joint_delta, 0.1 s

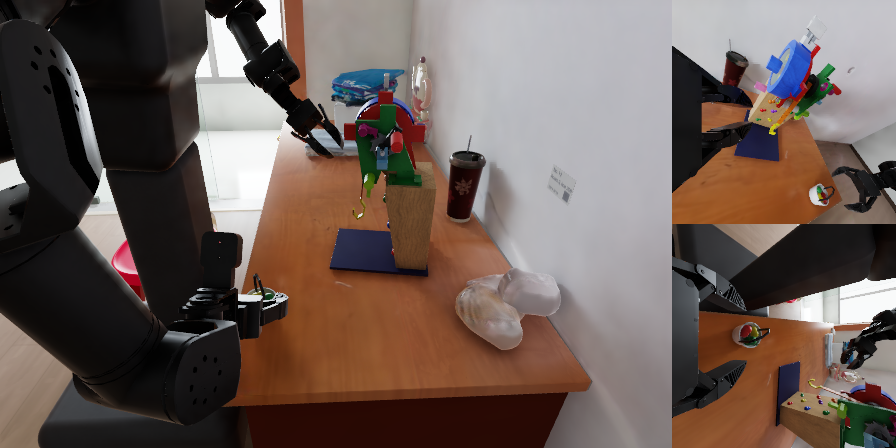R joints 136 -107 -65 -83 -28 -48 20, 180 -239 81, 7 86 -50, 100 -8 0, 82. L joints 122 94 74 -132 7 3 13, 338 149 213, 60 -66 -46, -73 -22 -64, 26. Camera 307 -780 552, 3 86 -51, 100 -4 -1

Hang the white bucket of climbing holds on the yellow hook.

R500500500500500500500499 L506484498592635314468502
